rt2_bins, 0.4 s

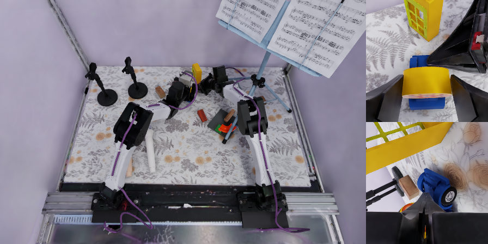R 594 -31 42, 55 60 -58, -39 -43 -81, 0. L 556 1 73, 87 -38 -31, -41 -91 -1, 62. Camera -172 11 989, 50 1 -87, 1 -100 -1

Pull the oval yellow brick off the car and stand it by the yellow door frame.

0 128 129 128 128 128 127 255 128 129 127 129 130 128 195
